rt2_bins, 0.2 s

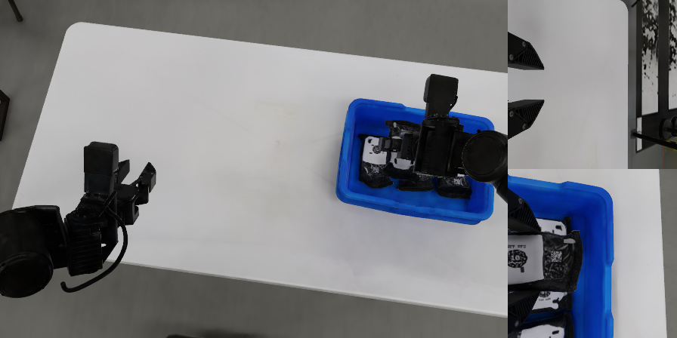R 557 -256 138, 35 0 -94, -2 -100 0, 68. L 411 268 209, 70 1 -71, 1 -100 0, 36. Camera 145 2 1110, 31 5 -95, 14 -99 0

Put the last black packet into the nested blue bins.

0 129 127 99 128 130 129 187 128 128 128 128 128 128 166
